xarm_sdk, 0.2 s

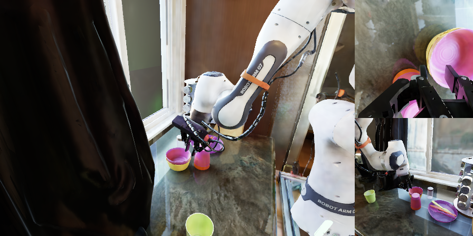R 457 -42 115, 22 -4 -97, 95 -21 22, 32. Camera 234 544 534, 40 -83 -39, -90 -44 0
arm.set_servo_cartesian([456.6, -42.4, 114.8, 167.1, -0.3, 77.3])
arm.set_gripper_position(309)

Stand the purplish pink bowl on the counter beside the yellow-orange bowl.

arm.set_servo_cartesian([463.9, -46.9, 75.2, 167.5, 0.1, 77.6])
arm.set_gripper_position(313)
